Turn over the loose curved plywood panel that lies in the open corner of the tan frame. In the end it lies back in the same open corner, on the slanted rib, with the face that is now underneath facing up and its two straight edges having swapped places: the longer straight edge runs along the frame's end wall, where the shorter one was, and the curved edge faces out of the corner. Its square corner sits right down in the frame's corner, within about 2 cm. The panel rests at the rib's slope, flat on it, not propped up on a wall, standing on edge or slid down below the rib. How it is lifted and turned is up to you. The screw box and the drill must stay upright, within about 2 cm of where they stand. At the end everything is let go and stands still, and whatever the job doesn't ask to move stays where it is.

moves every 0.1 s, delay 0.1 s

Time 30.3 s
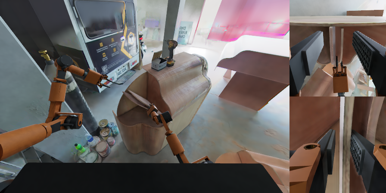C542 R514677407493554584439565454018e558640269 L434620415556571543557430543041e395606318 E500543

R501492484
R501492482
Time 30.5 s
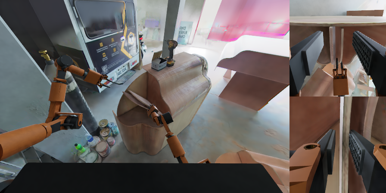C542 R515675404493554584439565454018e558641267 L434620415556571543557430543041e395606318 E500543

R503487478500500501509
R505483474500500501509
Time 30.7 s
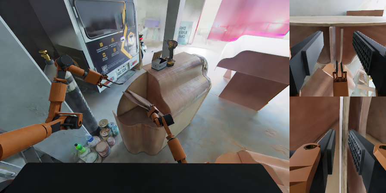C542 R515672401493553584439565454018e558642263 L434620415556571543557430543041e395606318 E500543

R506479471500500500522
R506478468499500500517
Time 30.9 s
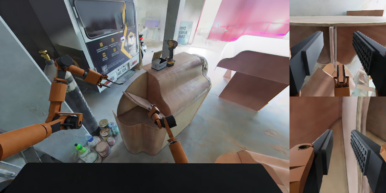C542 R516667395492552585439565454027e558644259 L434620415556571543557430543041e395606318 E500543

R505482474500500500517e509507488
R504488480500501500509e513507495
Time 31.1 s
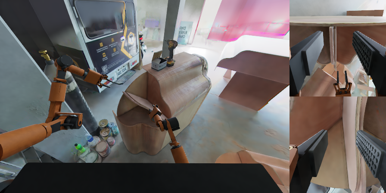C542 R517662389492552585439565454040e559645254 L434620415556571543557430543041e395606318 E500543

R504495490499500499506
R501499498
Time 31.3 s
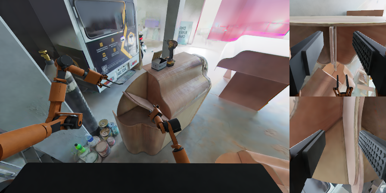C542 R518659385493553585439565454046e561646254 L434620415556571543557430543041e395606318 E500543

hold
hold
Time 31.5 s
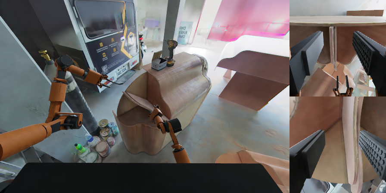C542 R518659385493553584439565454046e561646254 L434620415556571543557430543041e395606318 E500543

hold
hold
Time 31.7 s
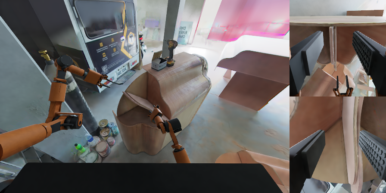C542 R518659385492553584439565454046e561646254 L434620415556571543557430543041e395606318 E500543

hold
hold
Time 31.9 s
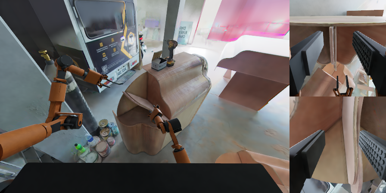C542 R518660385493553584439565454046e561646254 L434620415556571543557430543041e395606318 E500543

hold
hold
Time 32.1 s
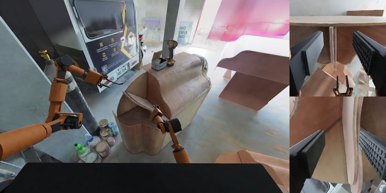C542 R518660385493553584439565454046e561646254 L434620415556571543557430543041e395606318 E500543

hold
hold
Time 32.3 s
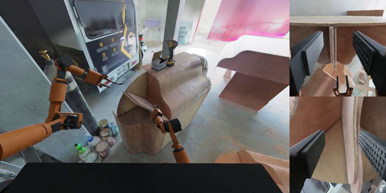C542 R518660385493553584439565454046e561646254 L434620415556571543557430543041e395606318 E500543

hold
hold
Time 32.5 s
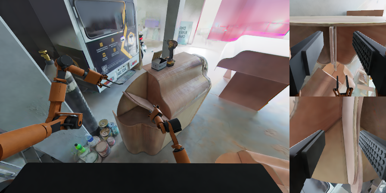C542 R518660385493553584439565454046e561646254 L434620415556571543557430543041e395606318 E500543

hold
hold
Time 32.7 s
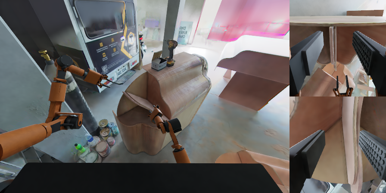C542 R518660385492553584439565454046e561646254 L434620415556571543557430543041e395606318 E500543

done
